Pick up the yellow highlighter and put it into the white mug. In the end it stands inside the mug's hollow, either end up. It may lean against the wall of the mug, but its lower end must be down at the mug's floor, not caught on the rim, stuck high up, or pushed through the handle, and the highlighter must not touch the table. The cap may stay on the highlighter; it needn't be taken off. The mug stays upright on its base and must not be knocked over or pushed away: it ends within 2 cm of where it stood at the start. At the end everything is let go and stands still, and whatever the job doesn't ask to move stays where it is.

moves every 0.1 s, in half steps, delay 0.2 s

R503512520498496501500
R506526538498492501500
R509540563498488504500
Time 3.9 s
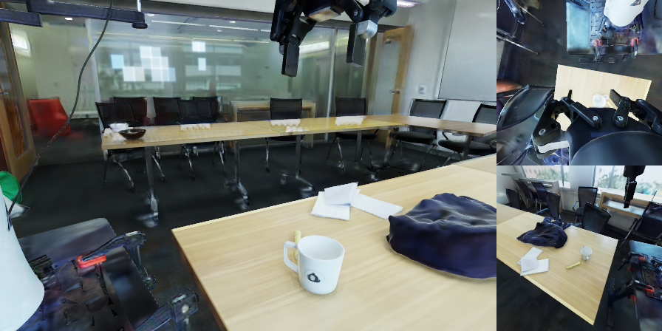C516 R518497334492598481438510578088e416396305

R514552579496486505500
R517558587496486505500
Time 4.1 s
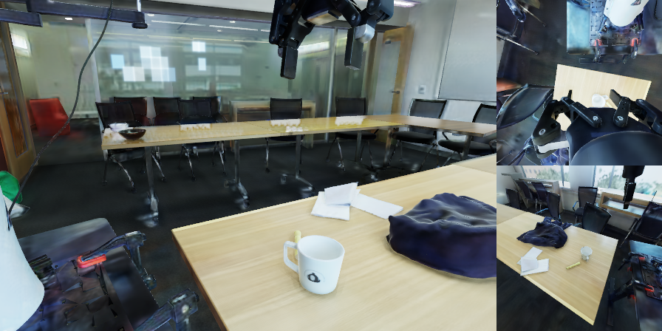C516 R518500338492598479435510575088e419396307

R519544568498490504500
R523542570498492504491
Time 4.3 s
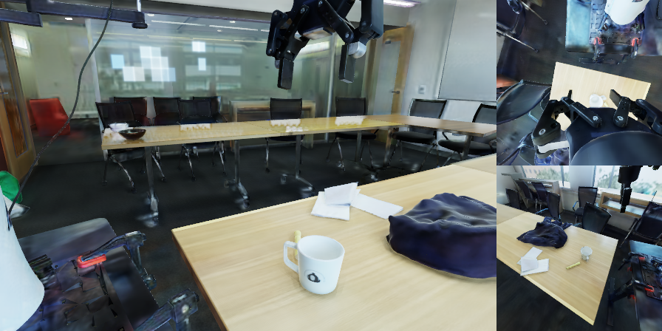C516 R518503343492597478432510573088e421396309

R525542574498492504491
R525546584498490504494
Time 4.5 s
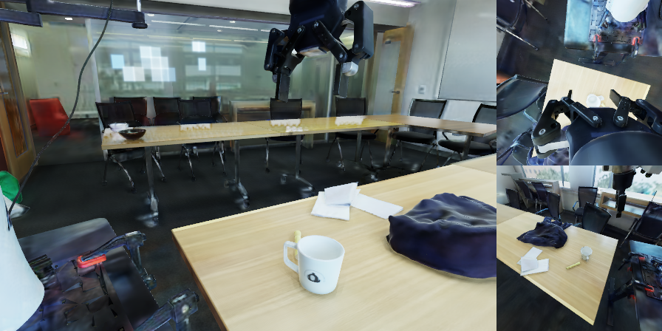C516 R518508348491597477429510570082e426396313

R523538570500492503500
R522542573498492504494
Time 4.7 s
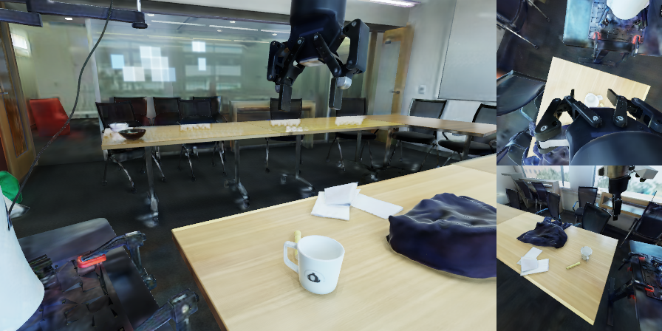C516 R519511353491597476427510567079e430396316

R525544576498490504494
R526548585498490504500
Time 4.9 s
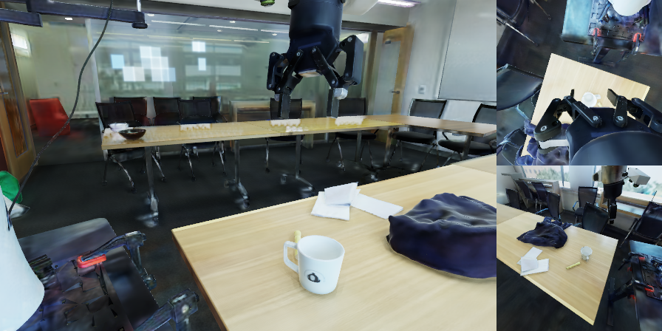C516 R520513356491596475425510565078e432397318

R523540570498492504500
R522544573498492504493
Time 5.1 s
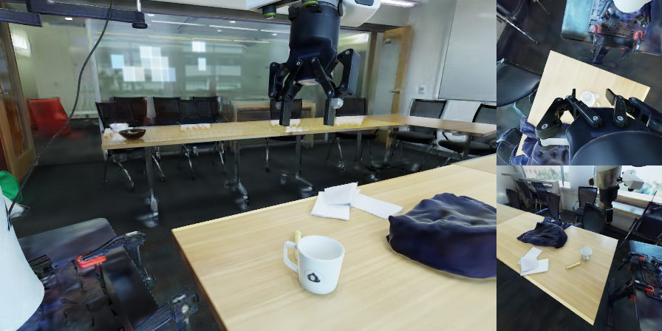C516 R521516361491596474423510563073e436398322

R523548578499490506493
R525552586499490506495
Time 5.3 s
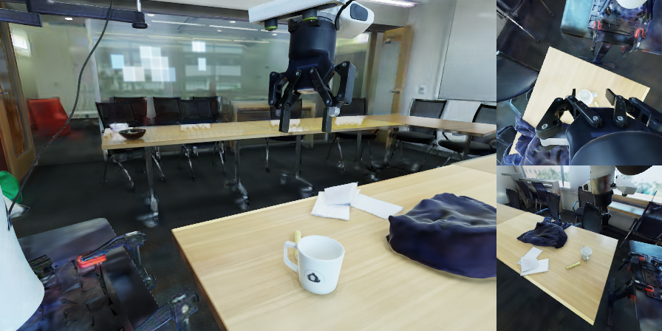C516 R521520366491596472421510560071e439399325

R521542572501492504500
R522546573500490503494
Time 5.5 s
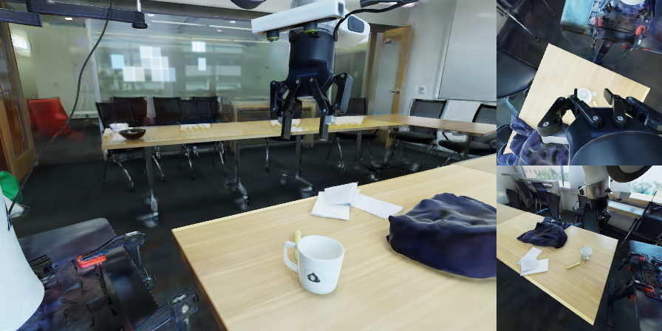C516 R522523371491595472419510558066e443401329

R525550576498490504494
R525554584499488506495
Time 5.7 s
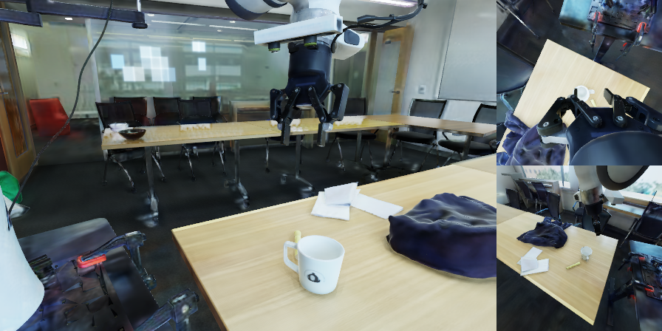C516 R523527376491595471417509555062e446403333

R523544570498490504500
R524548572499488506494
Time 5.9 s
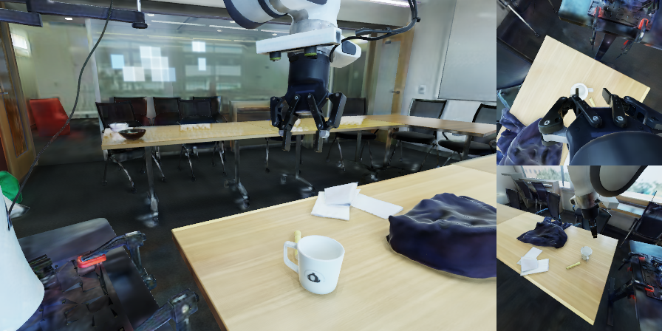C516 R523530380491595470416509553060e449405336

R523552575499486506495
R525556581499484506500
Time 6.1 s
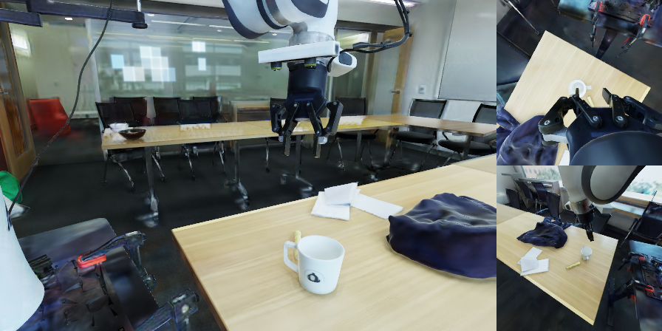C516 R524534384491595469414508551057e452407340

R523546568498488504500
R524550569498486504500
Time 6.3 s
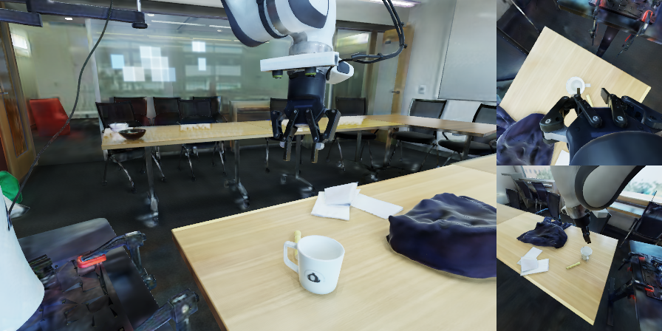C516 R524537389491594468413508548054e455410343

R525554571498486504500
R527558577496482505500
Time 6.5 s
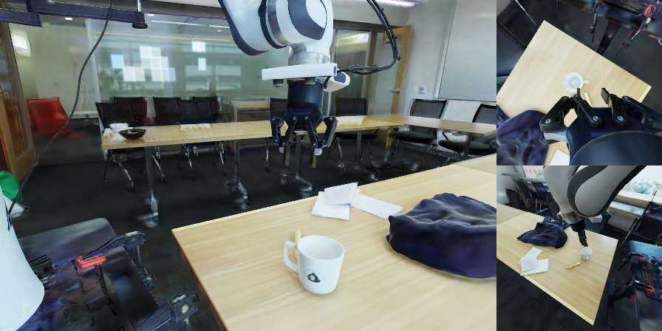C516 R525541394491594468411507546054e457413347

R524546562496486505500
R524552562495484504495
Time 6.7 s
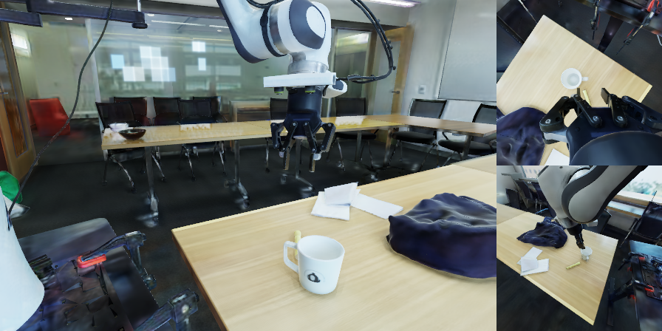C516 R526546400491594467410506542054e460418351

R526554561494484505495
R526560568494482505500
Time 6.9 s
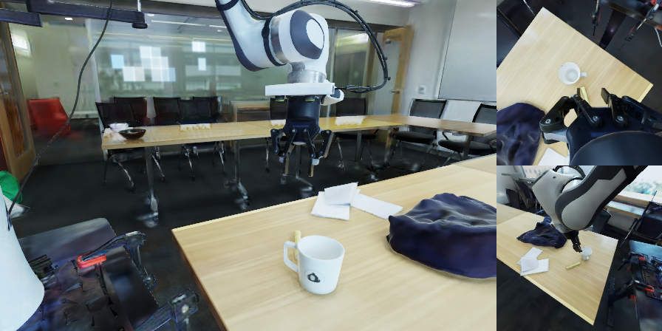C516 R526550404491594467408505540051e462421354

R524546555494486505500
R525554556494484505500
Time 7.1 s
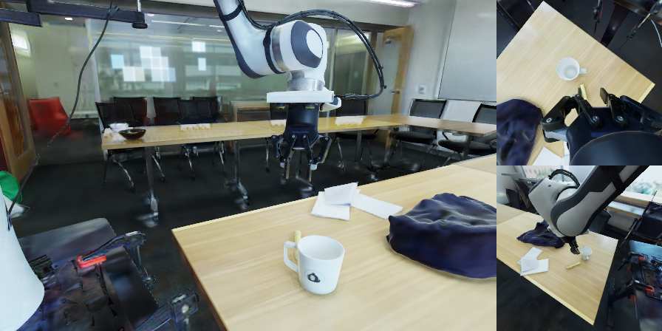C516 R527555408491593466407505537049e464426358

R526558558494484505500
R528566564494482505500
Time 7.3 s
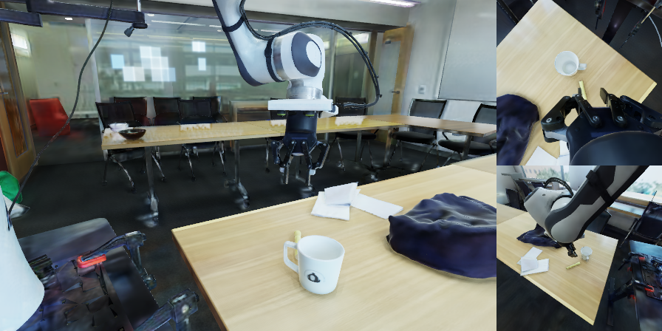C516 R527558411491593465406504535049e466429360

R524552552495484504500
R523560550495484504500
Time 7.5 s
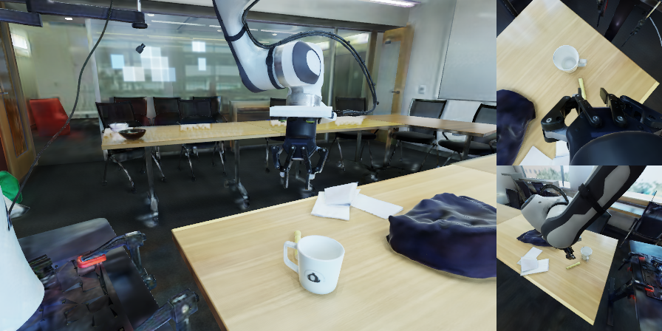C516 R528562414491593464405503531049e468434363

R522566549495484504500
R523570550494482505500
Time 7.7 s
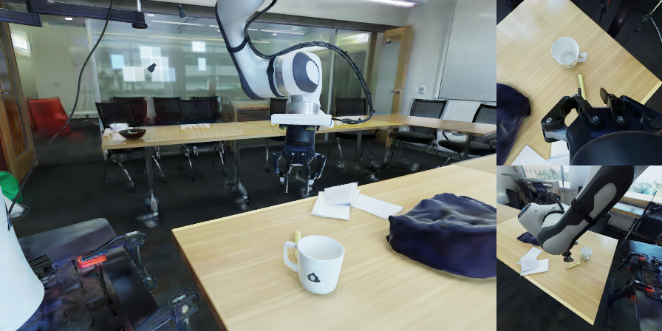C516 R528567418492593463404503528049e469439366

R522560543495484504500
R521558534494486502500
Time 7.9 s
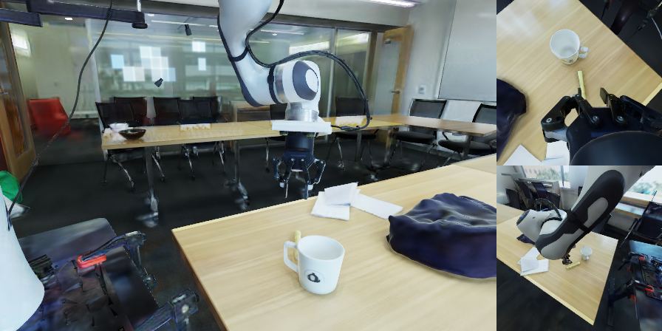C516 R529572421492592462403502525049e470445368

R520550523494488502500
R519542516497488502500
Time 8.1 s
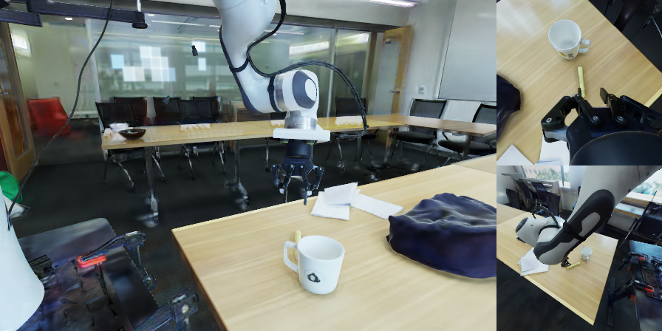C516 R529577423492592461402501522049e471450370

R517536512497490502500
R516528511497490502500
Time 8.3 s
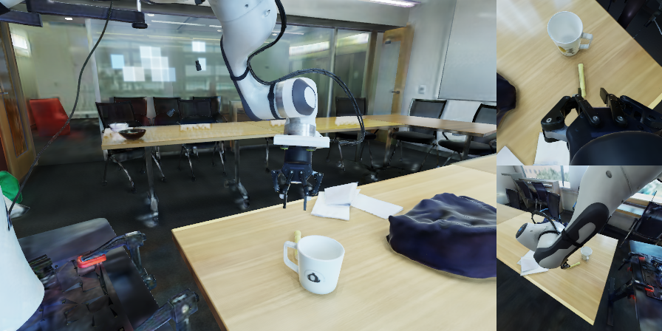C516 R530581424492591460402501520049e472455372

R516522511497492500500
R513518510497492500500
